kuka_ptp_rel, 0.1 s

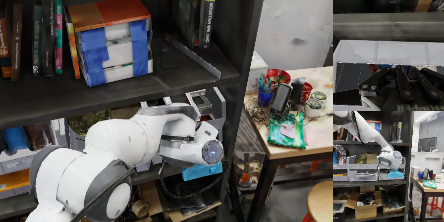R joints 24 13 -31 -121 81 141 -110, 672 14 59, 56 48 -68, -65 76 0, 13. Camera -135 -309 1013, 67 33 -67, 44 -90 0

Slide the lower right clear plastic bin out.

PTP_REL {A1 0.22, A2 -1.02, A3 -0.45, A4 -1.22, A5 -2.32, A6 0.67, A7 1.45}
GRIP(12.8)
